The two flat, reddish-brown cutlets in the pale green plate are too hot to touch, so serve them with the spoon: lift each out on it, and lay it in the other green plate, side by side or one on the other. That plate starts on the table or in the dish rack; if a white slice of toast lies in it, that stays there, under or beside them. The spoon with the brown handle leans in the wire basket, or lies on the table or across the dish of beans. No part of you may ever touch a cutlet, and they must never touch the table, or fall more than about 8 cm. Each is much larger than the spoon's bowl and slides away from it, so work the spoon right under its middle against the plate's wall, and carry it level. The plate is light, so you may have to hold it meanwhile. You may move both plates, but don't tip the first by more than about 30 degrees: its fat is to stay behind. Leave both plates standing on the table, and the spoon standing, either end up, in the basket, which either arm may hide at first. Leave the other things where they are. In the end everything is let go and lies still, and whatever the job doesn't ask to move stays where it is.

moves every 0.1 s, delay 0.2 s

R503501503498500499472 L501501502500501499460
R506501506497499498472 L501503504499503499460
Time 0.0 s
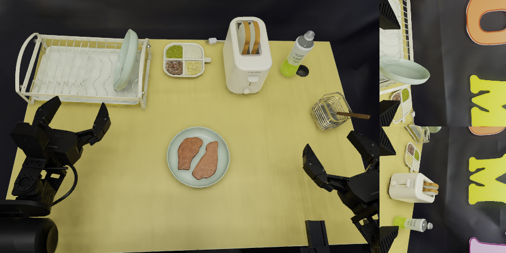C567 R583648308473525593596497529108e581669176 L440652332513525596599501486108e429684206

R512501514495498497476e542493522 L501506509498505497460
R517503519491498496489e553489533 L501507512497507496460
R525504526487497493500 L502510517496509494468e475494517
R530501533486495491500 L502512521496511494478e469492520
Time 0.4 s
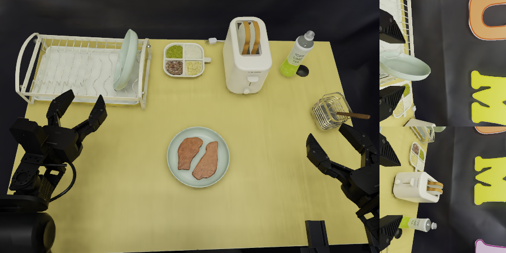C567 R587651312472535589595497531080e594666185 L441654335521527594598497479062e426683209

R534501539484495490500 L497516526495512493489
R535504541482495490500 L502516527494515491500
R532504538484495491500e550430545 L501516528494515491500
R529505532485495492500e539428534 L502516529494515492500
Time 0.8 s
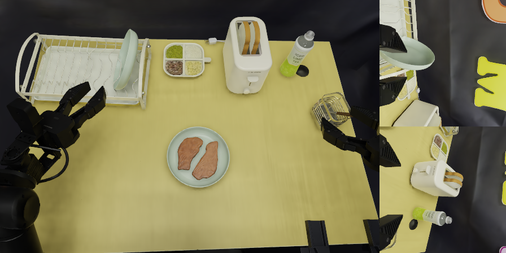C567 R598653324472556578592494538080e616654205 L444659342540529587592486463041e418680217

R528507527485497493500 L505517528493515492500
R525505526487497493500 L505516528493515491500
R521503520490497494500 L505515526494514492500
R519504513491499495500 L504515524495513493500
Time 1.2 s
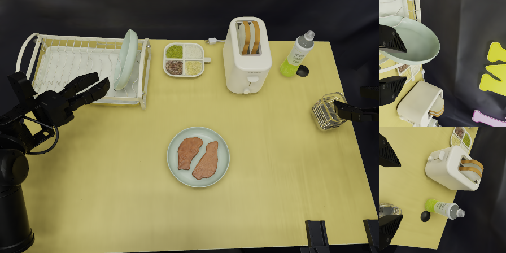C567 R609656337474574562589493545080e630626220 L445665353562530573578471445041e410674230

R517505510492499496500 L504513520496511494500
R525504509492500494500e489418515 L503511517496508495500
R527511506490500492500e484453525 L502507511497505497500
R515514507491498495500 L501505507498504498500
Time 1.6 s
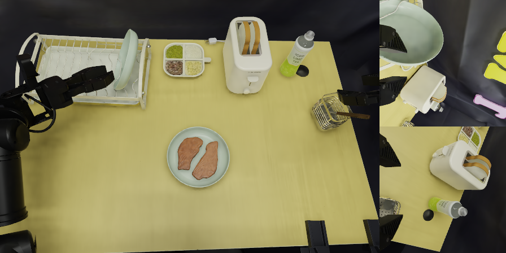C567 R616655344477582552587493549080e631593228 L448670362578526557563459434041e406666243

R518511506490497495500 L500502503
R521512503488497494500 L499501502
R523513502487497493500
R523514501487497493500
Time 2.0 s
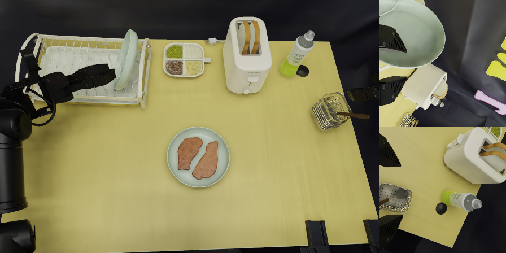C567 R621659346480589541585495553080e624581237 L448672364580525554560456433041e406663247

R525516496486497492500
R525517491485497492500
R522517485487497493500
R520516482489497494500
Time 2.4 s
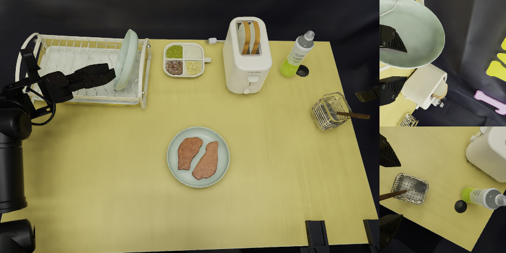C567 R630664345487597522582498558080e615577251 L448672364580525554560456433041e406663248

R514512485492498496500
R509507491495499497500
R503503495
R501501498
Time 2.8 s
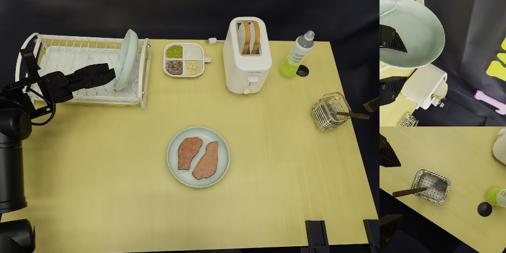C567 R637669339494599509580500560080e611578257 L448672364580526554560456433041e406663248

hold
hold
hold
R501504500501498500469 L505503501500500501494
R501508501501496501469 L510506503500501501494
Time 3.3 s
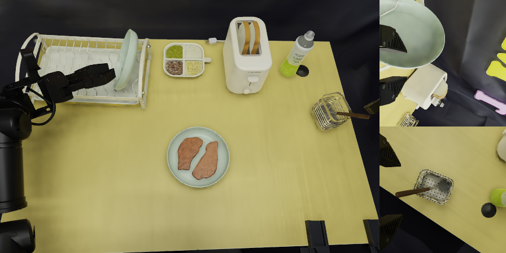C567 R638670338494600507580500561080e611578257 L448672364580526554560456433041e406663248

R502516500502493503460 L517508505500502500495
R503523500503490503474 L520509507500502500500
R503528498503491503484 L520508509
R502529499502493503494 L517505510
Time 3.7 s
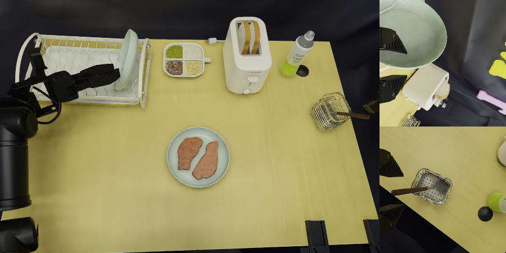C567 R638673339492599510574500567043e613580256 L452674366580526553559457432035e408663249

R500527500501496502500 L513503508
R499524501 L509502505
R497522501 L505502503500500500466
R497520501 L502501501500500500466
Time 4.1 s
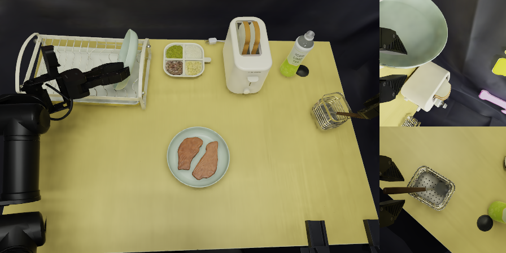C567 R639684339488599511568500573033e616586256 L458676369581526553559457431035e411663252

R498515501 L501500500500500500475
R499510501 L501500500500500500494
R499504501
hold
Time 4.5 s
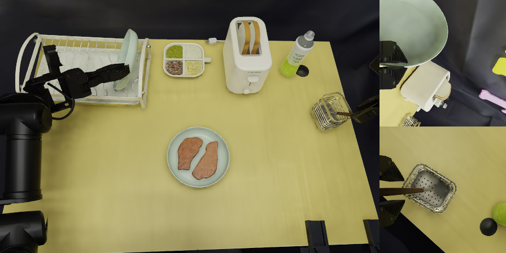C567 R638691340488599511568500573033e615590258 L458676369581526552559457431005e412663253

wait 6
L499497500500500498496
L497494500500500496496
L496493500499500495496
L497494500500500496496
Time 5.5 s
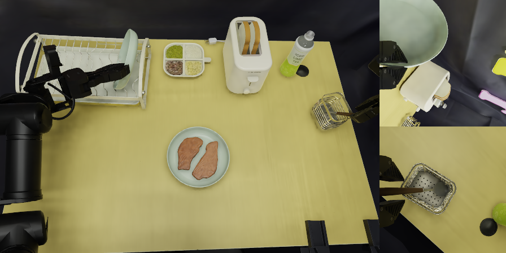C567 R638691340488599511568500573033e615590258 L458676369581525553558456431005e412663253

L497492500500500495496
L497491500500500494496
L496491500500501494496
L497491500500501494496
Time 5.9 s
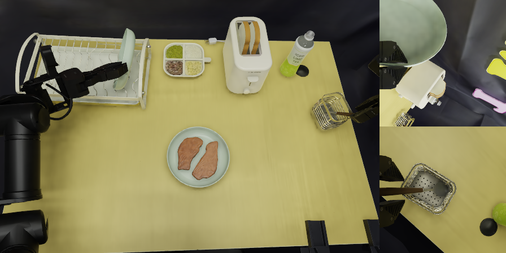C567 R638691340488599511568500573033e615590258 L457674370582521553556452432005e412663253

L497490500501500493496
L498489500501500493496
L498491500500500494496
L500491500500500494496
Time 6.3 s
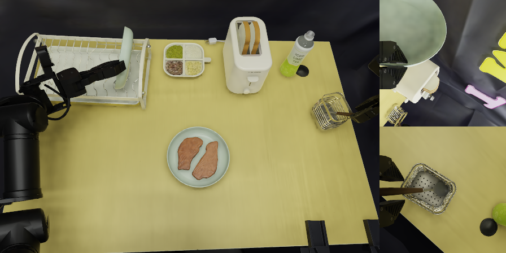C567 R638691340488599511568500573033e615590258 L456672370584515552552448432005e413663254

L503489499500501494496
L503492499501501496496
L503493499
L504493500
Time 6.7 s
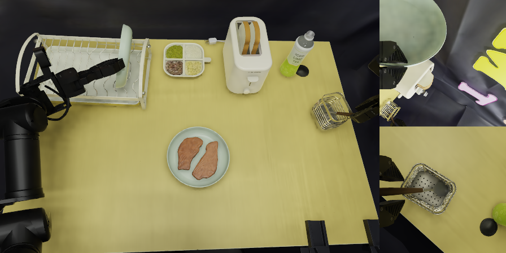C567 R638691340488599511568500573033e615590258 L456669370585509552548445432005e414663254

L504492500500500498496
L504491499
L504491499501500500496
L504491499501500501496
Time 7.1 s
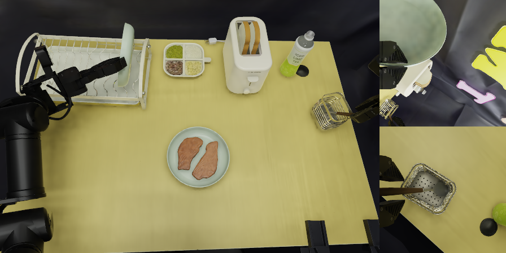C567 R638691340488599511568500573033e615590258 L458667370585508552547444432005e414663254

L504491499501500502496
L505491499501501503496
L505491499501501504496
L505491500501500504496
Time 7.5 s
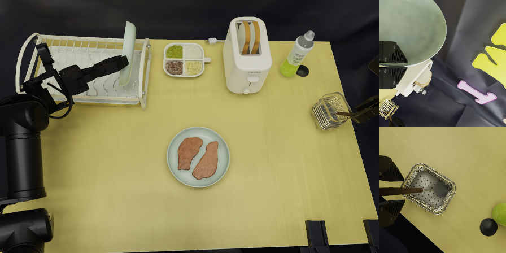C567 R638691340488599511568500573033e615590258 L460665369585511552549446432005e414663254

L503492500
L501495500
L500497500
L500497500
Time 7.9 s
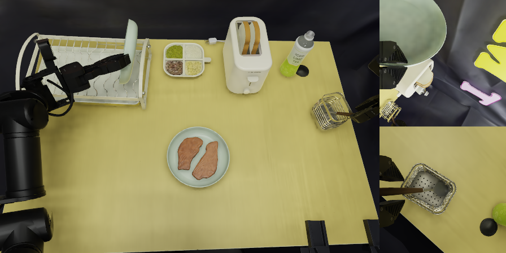C567 R638691340488599511568500573033e615590258 L461664369584514553551448432005e414663254

L500497500
L500497500
L500498499
hold
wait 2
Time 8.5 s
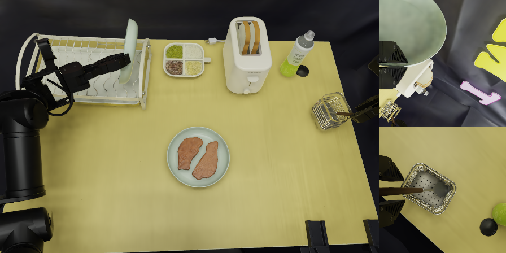C567 R638691340488599511568500573033e615590258 L461663369584514553551448432005e414663254

hold
R500500500500500500467 L500496500
R500500500500500500467 L500492500500500501496
R500500500500500500477 L500485497502502505496
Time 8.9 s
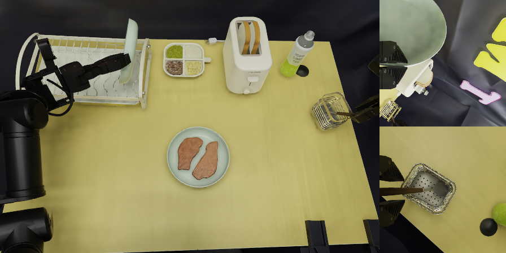C567 R638691340488599511568500573028e615590258 L461663369584513552551448432005e414663254

R500500500500500500487 L500480494504504508496
R500500500500500500487 L502481486507508513496
R500500500500500500487 L503485480508510517496
R501499500 L502494471509511520496
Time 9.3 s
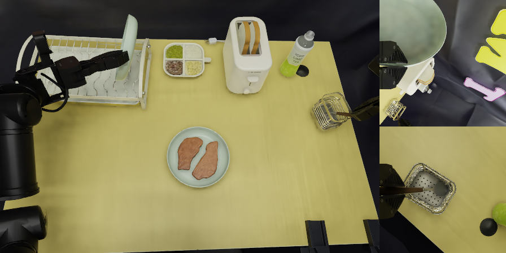C567 R638691340488599511568500573013e615590258 L462657366585520548552457426005e409660254

R501498500 L502501464509512521496
R503491498 L501512456509512521496
R505485496 L500518451509511521496
R508474494 L499523449509511521496
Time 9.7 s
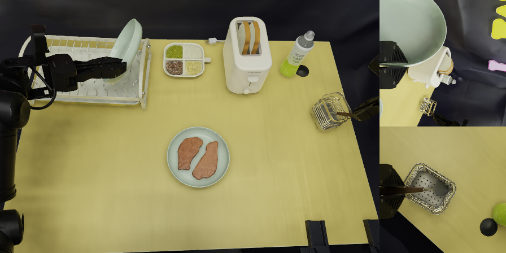C567 R638690340488599511568500574013e616589257 L461656352584539538548482414005e398655249

R509468492 L498523449509512520496
R509458494 L496524450508512520496
R508452494 L495524450508511520496
R507446495 L495524450509511519496
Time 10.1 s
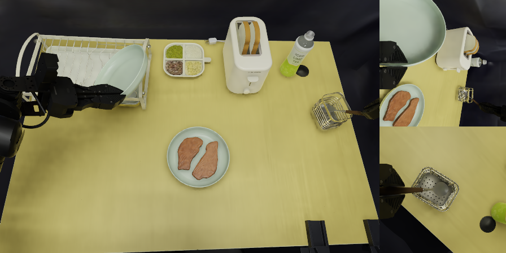C567 R641679336488599510568501574013e617584253 L460665332575558531535506406005e387652237

R506445495 L494525452509511519496
R496452494503501500490 L492528455508510518496
R487460491505503501490e510484469 L493529456507509517496
R470474485507504503490e517492456 L494535462505508514496
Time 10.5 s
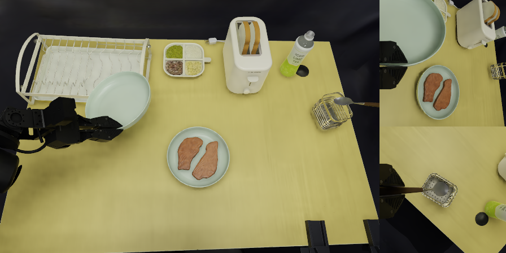C567 R642661334488599511568500573013e618577247 L458674315563572529518523404005e378646225

R457483484510505504490 L495539466504507511496
R446490481511505504490 L495545471503504508496
R444492480511506504490 L496548473503504507496
R442493480511505505490 L497547476501503506496
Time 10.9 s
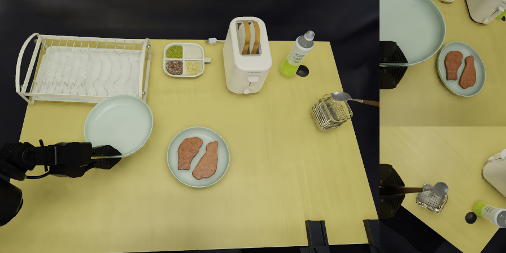C567 R628652327487596524575494566013e625575229 L455690299551581530502534406005e372638214

R442493481512505505490 L497544479500502504496
R447494484511504504490e513534479 L499538484500501502496
R453494487509503503490e508523485 L498535487500500502496
R467494492507502502490 L499525493
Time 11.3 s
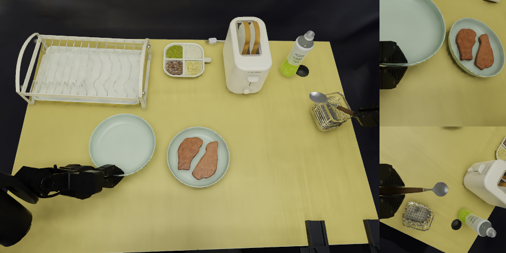C567 R609652319485592537581489558013e630583217 L454705292547583530497536407005e371637209

R480496494504502501490 L500519495
R492498498 L499511499
R497499499 L499505501
L499503501
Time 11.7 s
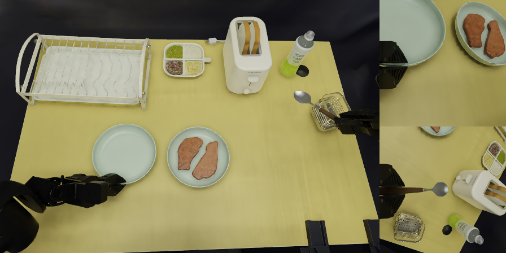C567 R597651316484588545583487554013e632587213 L454715289546583530496536407005e372639207

L499502501
L499502501
L499502501
L498502501
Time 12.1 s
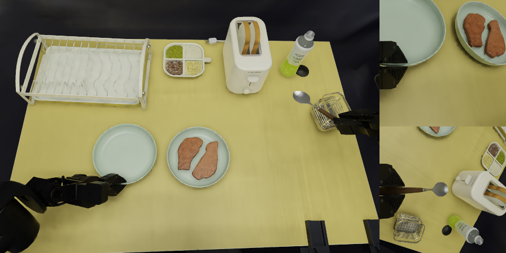C567 R597650316484588545583487554013e632587213 L455715289546583530496536407005e372639207

L498501500
hold
hold
hold
R499501500500500501490e500501499
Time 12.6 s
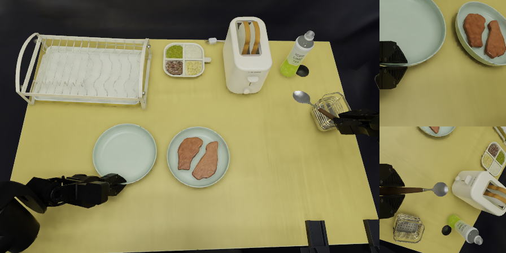C567 R597650316484588545583487554013e632588213 L454715289546583530496536407005e372639207

R495506500500500503490e501505501
R488511500499499505490e502512504
R480517499498499506490e503518508
R472521498497499508490e503522512
R464524497496497509490e503525515
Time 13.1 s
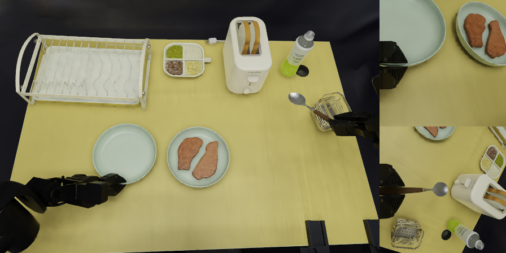C567 R593654316479587544583492555013e633592214 L454715289546583530496536407005e372639207

R456525498496495509490e501526520
R449524497495494508490e499525526
R443522494495492507490e496523531
R440520492495490505490e493519534
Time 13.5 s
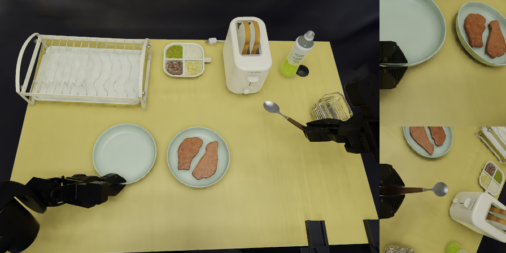C567 R576665314467587537581506559013e633601222 L454715289546583530496536407005e372639207

R440519489495489503490e491514537
R442518486494488500490e488507540
R449515484495487497490e485500540
R458513483496487494490e484494538
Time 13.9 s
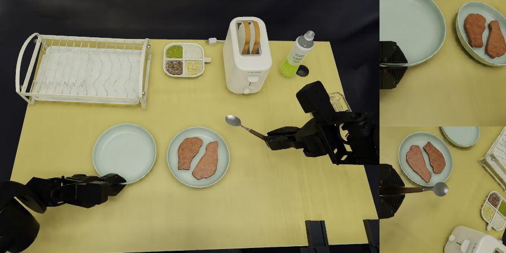C567 R556672310459587526572513568013e630607234 L454715289546583530496536407005e372639207

R469513483497488492490e483489535
R478512483498489490490e482485531
R487511485498490489490e483482527
R495510487499491489490e483481523
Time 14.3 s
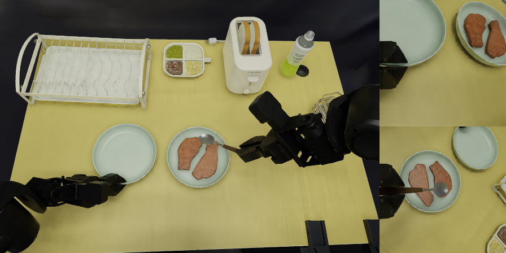C567 R539679302465593514560511579013e623604250 L454715289546583530496536407005e372639207

R502508492500493489490e486481517
R505506494500495491490e488483513
R505504496500497493490e490486509
R504502498500498495490e494492506
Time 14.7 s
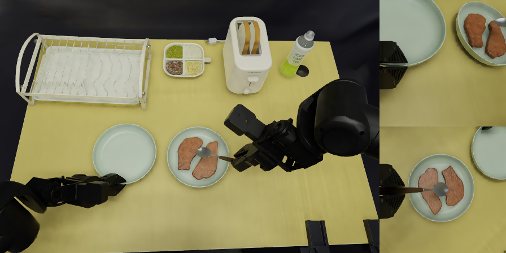C567 R538682298478597509552504585013e617598257 L454715289546583530496536407005e372639207

Re497497503
hold
hold
hold
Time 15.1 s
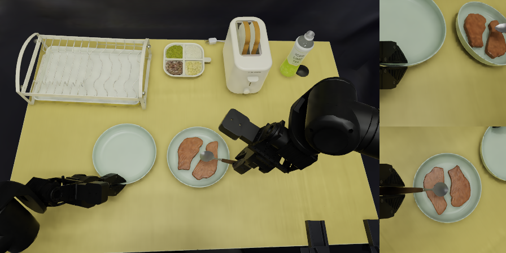C567 R539683297481598509551502586013e615596259 L454715289546583530496536407005e372639207

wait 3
R500504500 L500500500500500500533
R500509500500498500490 L500500500500500500533
R497516500500497501490 L501500500500501500527
R495520499499496501490 L502499500500501499510
R492518500 L501496500
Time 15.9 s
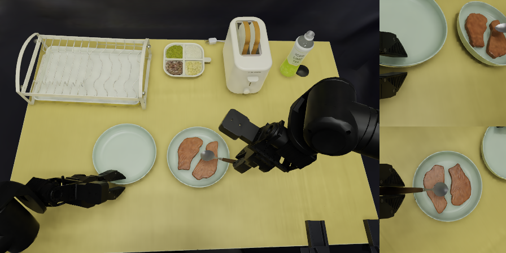C567 R540686299481598510549501587013e615597260 L454716289546584530496536407033e372639207

R489515502500499501490 L500493500
R489513505501500503490 L499485499
R490513504501500504490 L498479499
R491514503502501506490 L495468500501504500500
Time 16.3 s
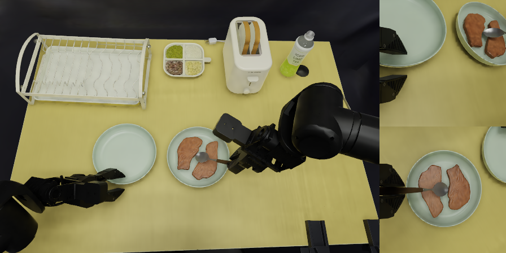C567 R536692300479597510547501588013e614600261 L454713289547583530496535407035e371637207

R493515502503501508490 L494461501500507500500
R496516499504500510490 L491453505501510501500
R497517498505500511490 L489450508502512500500
R498518496505500512490 L488453510502512500500
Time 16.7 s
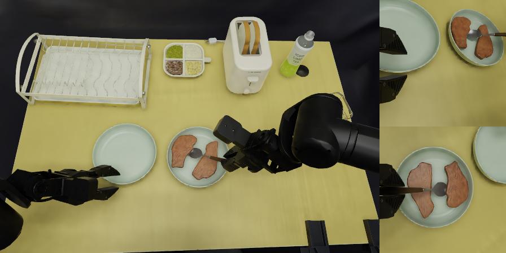C567 R533697303469594516547501588013e618605257 L451698288549584524487534407035e369631207

R499519495505500513490 L488459511502510500500
R501515494503500509490 L491471509502507500500
R501512494501501506490 L494481507501505500500
R499505496500500503490 L498491503
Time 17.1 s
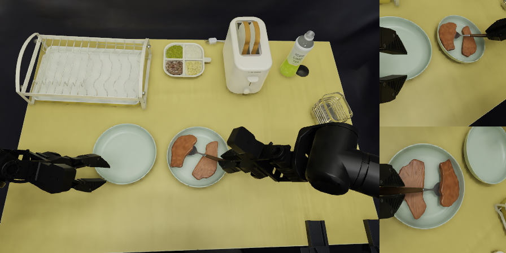C567 R532703303455586523547501588013e624610247 L447683291552583518474536410035e368628209

R500503496 L499496502
R499501498
hold
hold
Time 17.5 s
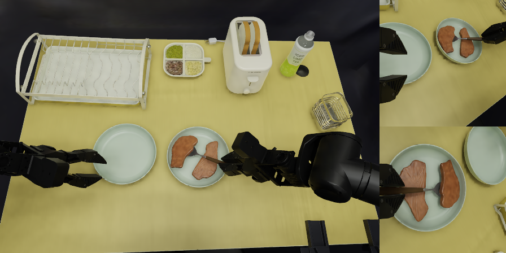C567 R532704302453585523547502588013e626611245 L447680292553583517472536411035e368626210

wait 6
R498501500501500501490
R496502499501500502490
R492504499502500504490
R490506501503501505490
R491509501503501507490
R493510502504500508490
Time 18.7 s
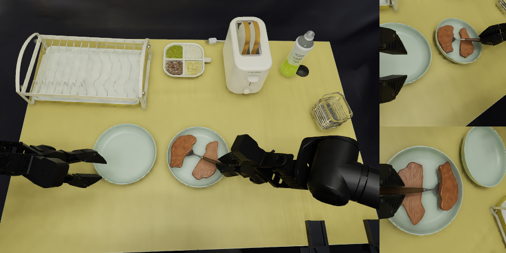C567 R529705302448582525547502588013e626613244 L447680292553583517472536411035e368626210

R498510500504501508490
R500509499504501509490
R502506499503501507490
R503505499502501504490
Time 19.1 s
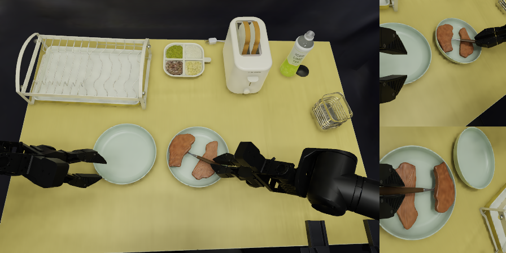C567 R526708303438572531546502589013e627616241 L447680292553583517472536411035e368626210

R502499500501501503490
R503495500
R505489501501500502490
R504484500502500502490
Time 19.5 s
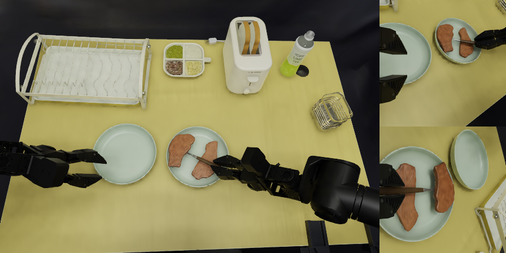C567 R527709302435569532547503588013e628616238 L447680292553583517472536411035e368626210

R504485502502501502490
R502489502
R502494503
R501496503
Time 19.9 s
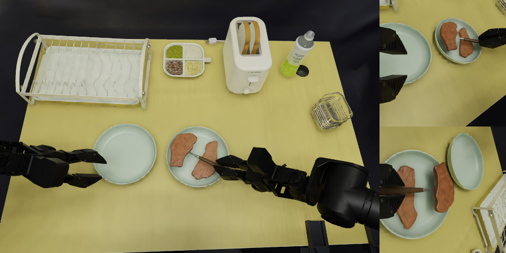C567 R528704301434568532547503588013e630615234 L447680292553583517472536411035e368626210

R501497502
R501498502
R500498502
R500498502
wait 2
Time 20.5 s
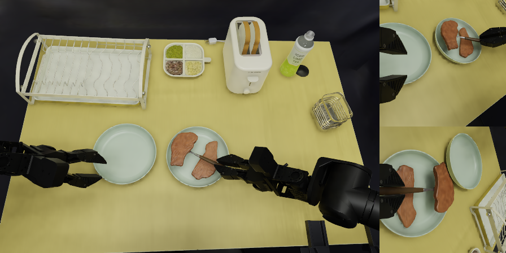C567 R528704302434567533547503588013e630615234 L447680292553583517472536411035e368626210

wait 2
R498500500
R496500500
R491500499
R487500499
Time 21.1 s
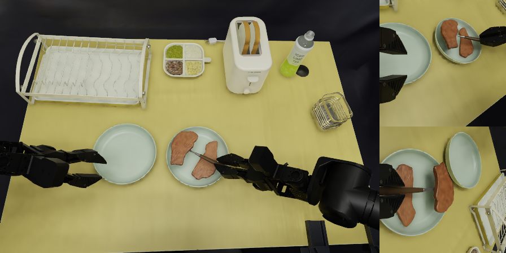C567 R528703302434567533547503588013e630615234 L447680292553583517472536411035e368626210

R481499499
R478499499
R472499499
R469500499500500500490
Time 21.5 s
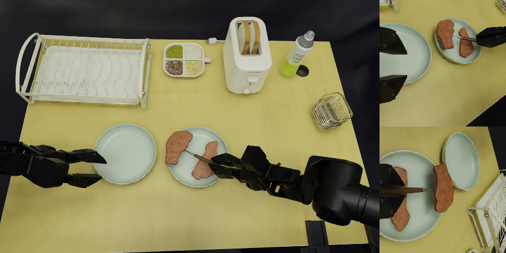C567 R521703302434567534547503588013e627616240 L447680292553583517472536411035e368626210

R464499498
R461500497499500500490
R459499497
R459500498
